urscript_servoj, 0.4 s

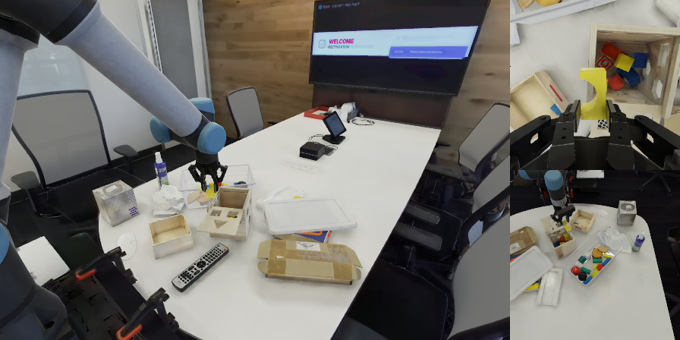R joints -183 -64 113 -139 -90 -36, 553 103 202, 1 0 -100, 54 -84 1, 29. Camera 65 -487 651, 70 55 -46, 62 -79 -1
servoj([-3.1965, -1.1124, 1.9664, -2.4301, -1.5753, -0.6302])
rq_move(167)

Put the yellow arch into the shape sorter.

servoj([-3.2448, -1.0019, 1.7776, -2.3484, -1.5723, -0.6153])
rq_move(254)
